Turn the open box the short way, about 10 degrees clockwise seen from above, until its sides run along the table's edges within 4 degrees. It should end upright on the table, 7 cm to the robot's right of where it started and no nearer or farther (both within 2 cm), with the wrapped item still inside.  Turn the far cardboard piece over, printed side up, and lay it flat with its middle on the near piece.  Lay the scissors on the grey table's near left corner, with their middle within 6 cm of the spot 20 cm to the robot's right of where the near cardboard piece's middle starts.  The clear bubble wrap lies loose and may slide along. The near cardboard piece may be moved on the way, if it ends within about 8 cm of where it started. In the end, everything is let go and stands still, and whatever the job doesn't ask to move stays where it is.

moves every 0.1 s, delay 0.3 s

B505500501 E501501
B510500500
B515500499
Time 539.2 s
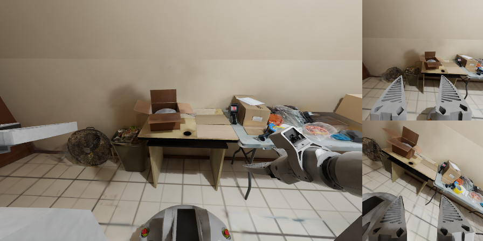C527 R573590342500563578587462531119e629556228 L422540317500535594600498501119e437553173 E500527

B519500499
B521500499
B522500500
B522500500
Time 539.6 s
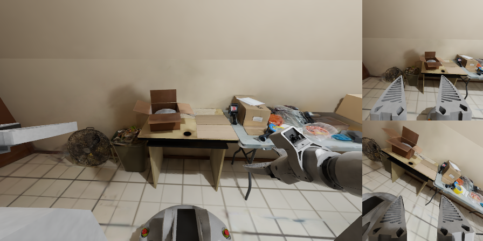C527 R573590344500563578587462531119e629556230 L422540319500535594600498501119e437553175 E500527

B522500499
B522500499
B522500499
B522500499
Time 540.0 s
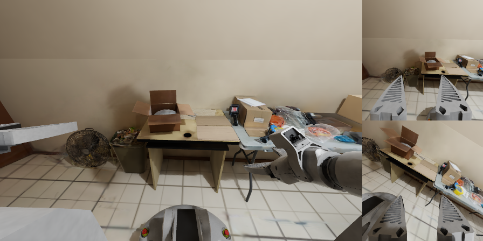C527 R572590346499563578587462531119e629556232 L421541320499535594600498501119e437553176 E500527

B522501499
B522501499
B521501499
B521500499
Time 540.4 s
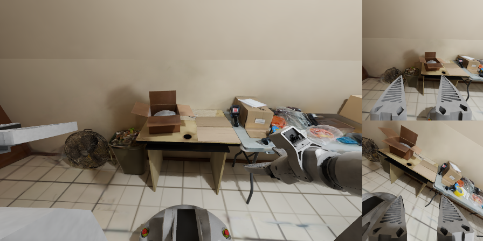C528 R572590345499563578587462531119e629556231 L421540320500535594600498501119e436553175 E500527

B521501499
B522501499
B522501499
B522501499
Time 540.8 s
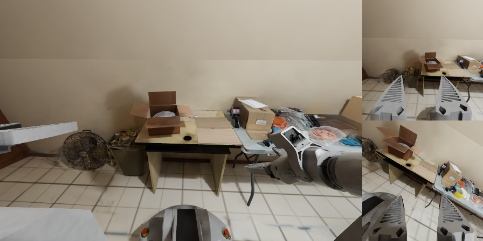C527 R574590344499563578587462531119e630556230 L423540318499535594600498501119e438553174 E500527

B522501499
B522501498
B522501498
B522501499
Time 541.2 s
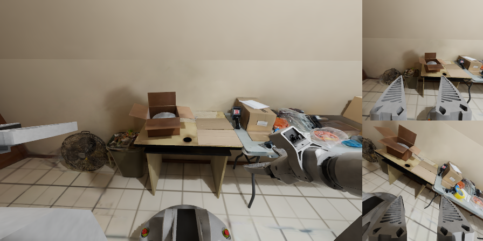C527 R574588346499563578587462531119e630554231 L423538320500535594600498501119e438551176 E500527

B522501499
B522501499
B522501499
B521501499
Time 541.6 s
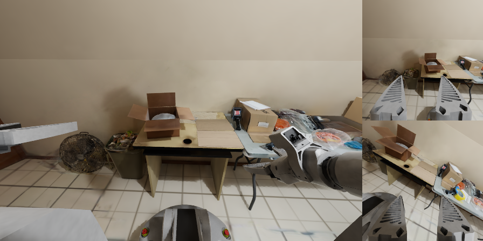C528 R573588345499563578587462531119e629554231 L422539319500535594600498501119e437552175 E500527

B521501499
B521501498
B522501499
B522501499
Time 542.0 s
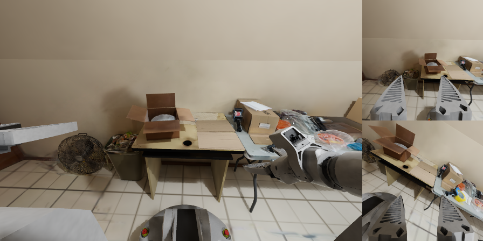C528 R573589345499563578587462531119e629555230 L422539319499535594600498501119e437552175 E500527

B522501499
B522501499
B522501499
B522501499
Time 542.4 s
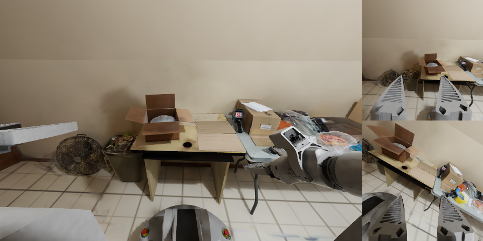C527 R573587343499563578587462531119e630553228 L422537317500535594600498501119e437550173 E500527

B522501498
B522501498
B522501499
B521501499
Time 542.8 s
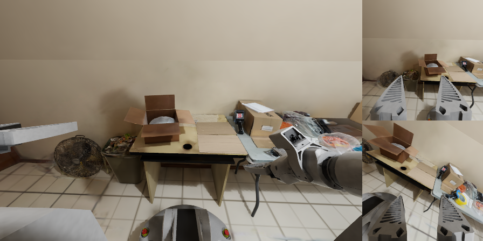C527 R576588345500563578587462531119e631554231 L424538321500535594600498501119e439551176 E500527

B521501499
B521501499
B522501499
B522501499
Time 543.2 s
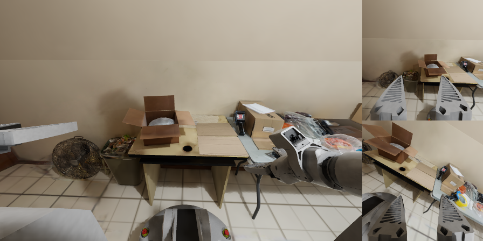C527 R574588346498563578587462532119e631554232 L423538319498535594600498502119e440551175 E500527

B522501499
B522501498
B522501498
B522501499
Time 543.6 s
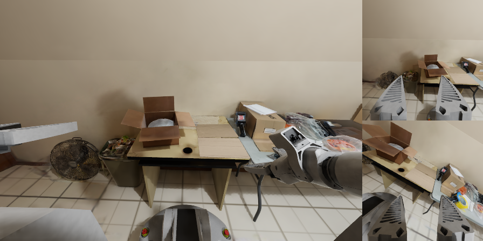C528 R573589345500563578588462530119e629555230 L422540321500535594600498500119e436552176 E500527

B522501499
B522501499
B522501499
B521501499
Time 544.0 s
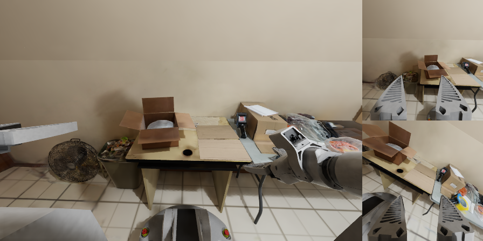C527 R574590345500563578587462531119e630556231 L423540320500535594600498501119e437553176 E500527

B521501499
B521501498
B522501498
B522501499
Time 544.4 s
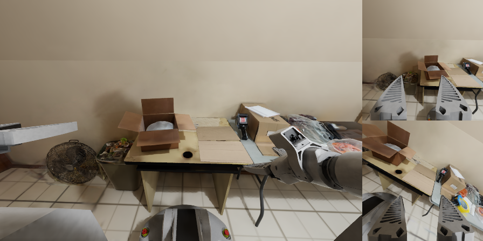C528 R573590346499563578587462531119e629556232 L422541320499535594600498501119e437553176 E500527

B522501499
B522501499
B522501499
B522501499
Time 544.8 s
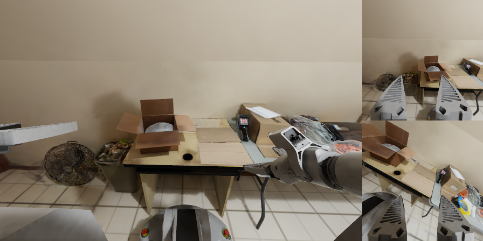C528 R572590346499563578587462531119e628555232 L421540320499535594600498501119e436553176 E500527

B522501499
B522501499
B522501499
B521500498
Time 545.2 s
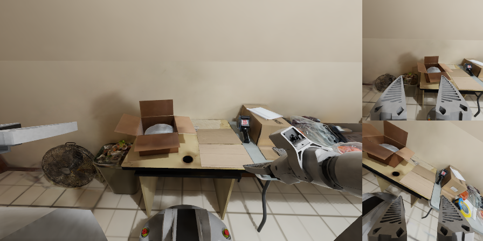C528 R570591342500563578587462531119e626557227 L419541317500535594600498501119e433554173 E500527

B521500499
B521500499
B522501499
B522500499
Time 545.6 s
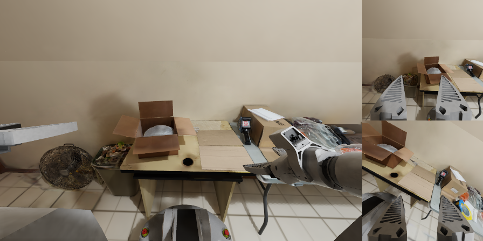C528 R567585346499563578587462531119e624551232 L416536320499535594600498501119e431548176 E500527

B522500498
B522500498
B522500499
B522500499
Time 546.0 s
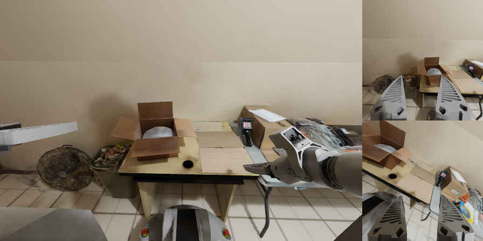C528 R572590345499563578587462531119e629556230 L421540319500535594600498501119e436553175 E500527

B522500499
B522500499
B522500499
B522500499
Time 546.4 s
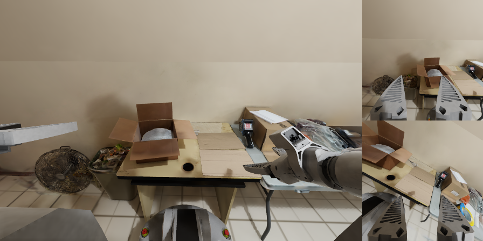C528 R572589344500563578587462531119e627555230 L420539319500535594600498501119e435552175 E500527

B522500499
B521500499
B521500498
B521500498
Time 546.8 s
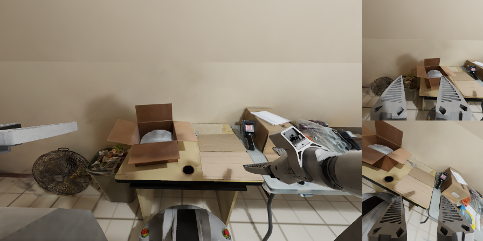C527 R572589345500563578587462531119e628555231 L421539320500535594600498501119e435552176 E500527

B522500499
B522500499
B522499499
B522499499
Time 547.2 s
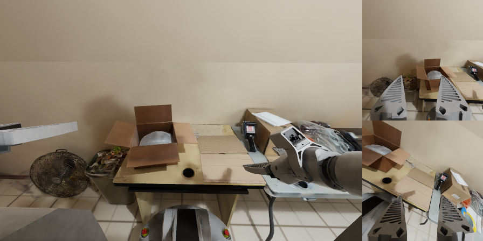C528 R574589344500563578587462531119e630555230 L423539319500535594600498501119e437552175 E500527

B522499499
B522499499
B522499499
B522499499
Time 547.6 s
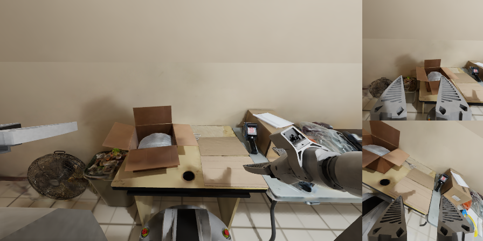C528 R572590346500563578587462531119e628556231 L421540321500535594600498501119e435553176 E500527

B522499499
B522499499
B522499498
B522499498
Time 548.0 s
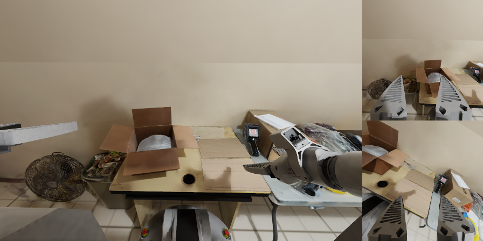C527 R572589344500563578587462531119e628555230 L421539320500535594600498501119e435552175 E500527

B521499498
B521499499
B521498499
B522498499
